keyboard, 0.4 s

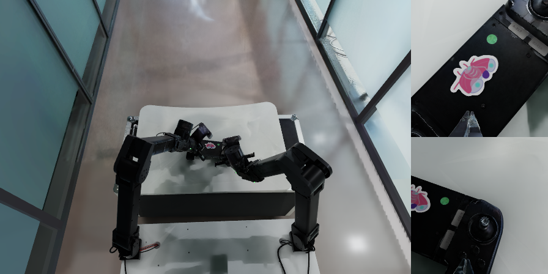R 100 976 539, -17 66 73, 97 -1 24, 0. L -24 992 580, 51 79 33, 56 -2 -83, 0. Camera 1041, -1 84 54, 100 1 0

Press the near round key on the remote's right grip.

R> a1 f4 q1 L> f2
